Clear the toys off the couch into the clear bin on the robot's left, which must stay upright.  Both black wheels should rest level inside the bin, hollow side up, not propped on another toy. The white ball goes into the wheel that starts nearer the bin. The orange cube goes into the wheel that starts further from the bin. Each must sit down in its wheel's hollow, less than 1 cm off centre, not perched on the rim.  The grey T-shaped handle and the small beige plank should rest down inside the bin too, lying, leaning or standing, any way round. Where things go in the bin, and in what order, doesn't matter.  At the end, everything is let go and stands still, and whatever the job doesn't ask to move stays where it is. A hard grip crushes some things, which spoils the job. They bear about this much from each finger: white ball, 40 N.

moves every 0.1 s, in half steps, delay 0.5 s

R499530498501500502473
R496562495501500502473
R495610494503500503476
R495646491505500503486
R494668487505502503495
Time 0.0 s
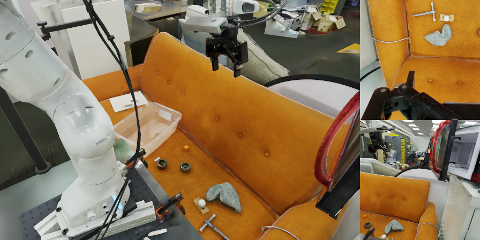C539 R535584408513598487442519579086e431499347

R493676485505502503500
R493676485505504503500
R494672487505504503500
R497672487
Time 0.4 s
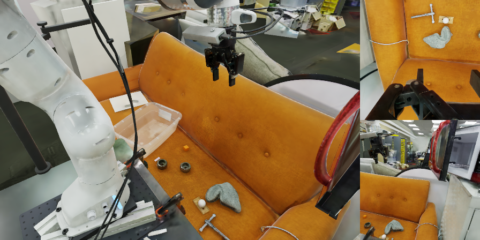C539 R534595407512598487440517578060e433499348

R498672486503502503500
R501674486
R501674486503500503500
R502676487
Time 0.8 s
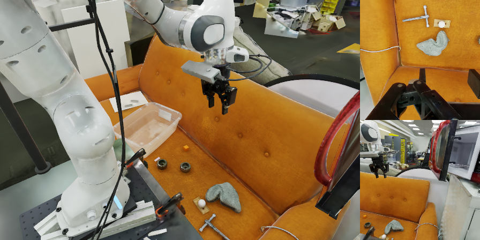C539 R532622405508599489440514579060e442498354

R502678487503502503500
R502682487504502505500
R504684489
R509684492503500503500
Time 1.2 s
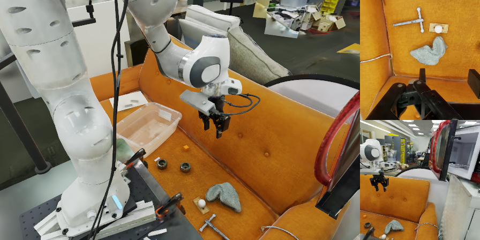C539 R530647404506599491440511579060e458501363

R512686492503500503500
R512688495503500503500
R511690498
R511692498504500502500
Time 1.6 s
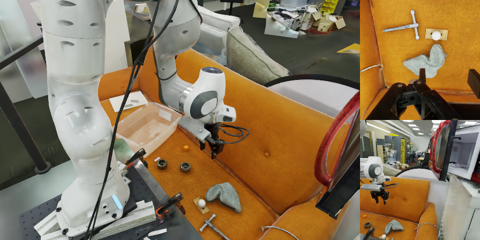C539 R527673401503600493440508580060e477512375

R511692498
R513684500504500502500
R516676500
R518642503
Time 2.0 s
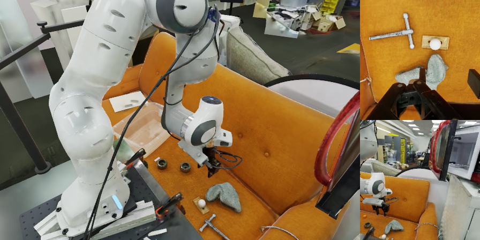C539 R525701399500600494440504580060e497534386

R518612506506502498500
R518568508506502498500
R518536511506502498500
R518512511
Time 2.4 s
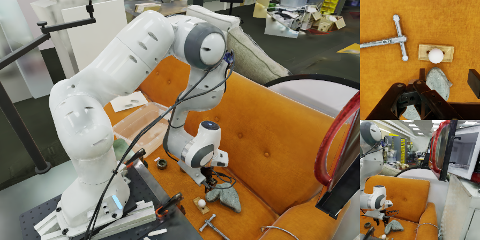C539 R524724398497600494440503580060e506553392

R515500511
R511498509
R507498508
R504498505
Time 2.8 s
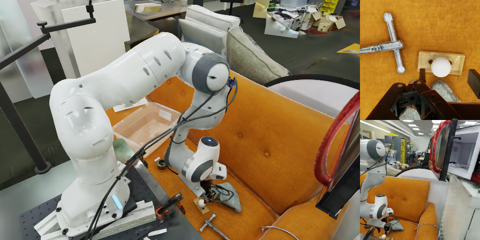C539 R525738397497600495440502580060e510568393

hold
hold
hold
hold
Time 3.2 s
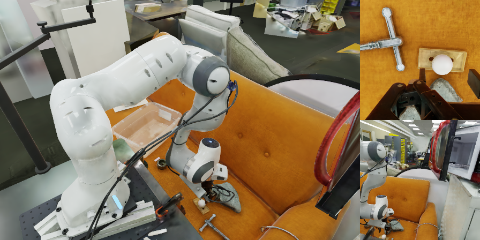C539 R526738398498600496440502580060e510569393

hold
hold
R501522502
R504544505498500501500
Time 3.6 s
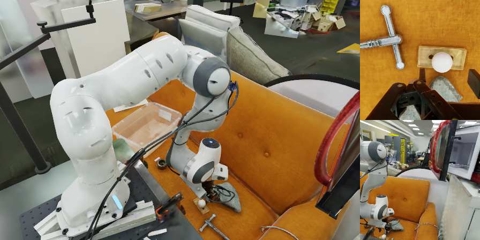C539 R527738398498600497440501580060e511569392

R503564503
R501578502
R502572499
R502562499
R502546499
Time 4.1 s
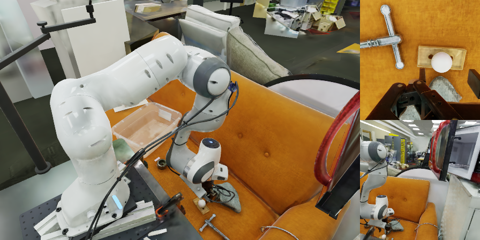C539 R527739399498600497440501580060e511571392

R502532499
R502518499
R503510500
R503506500
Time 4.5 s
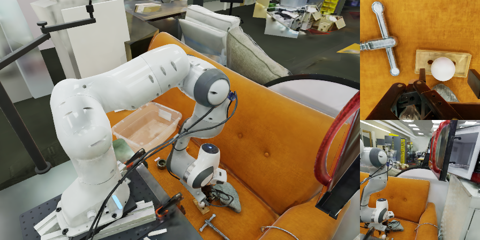C539 R526748399497600497440501580060e511578392

R503506500
R503506500
R502506499
R502504499
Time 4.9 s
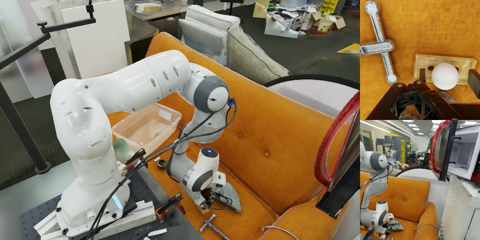C539 R526751398497600497439501579060e511582392

hold
hold
hold
hold
hold
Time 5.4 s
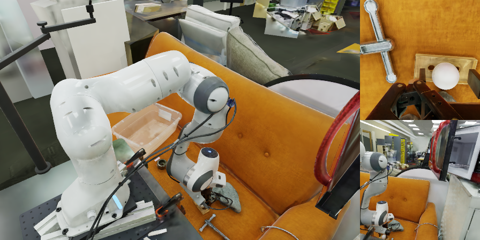C539 R526752398498600497440501580060e511583392

hold
R500500500498500501460
R500500500498500501460
R499500498498500501460
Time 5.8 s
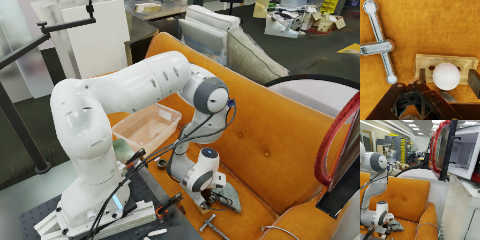C539 R526752398498600497441501581060e511583392

R499500498498498501460
R499500498498498501461
R499500498498498501465
R499500498498498501465
